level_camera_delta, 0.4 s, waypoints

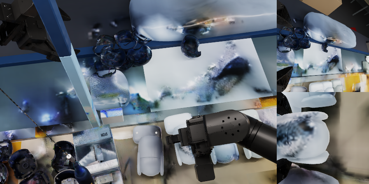R 165 958 278, -1 97 24, -99 3 -17, 88. L -168 619 465, 63 67 38, 31 24 -92, 92. Camera 1014, 0 90 43, 100 0 0

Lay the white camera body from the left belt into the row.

R504501489496503502459 L500500500500500500501
